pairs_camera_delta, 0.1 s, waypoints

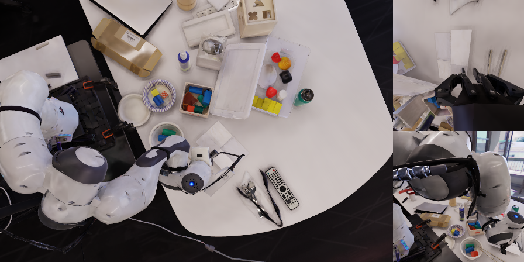R 54 118 1277, 21 -15 97, -67 69 25, 30. Camera 1342, 0 -6 -100

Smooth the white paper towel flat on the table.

position x=-3 y=+1 z=-8 rotation rx=-0.4 ry=-0.2 rz=+0.3 grip=+1
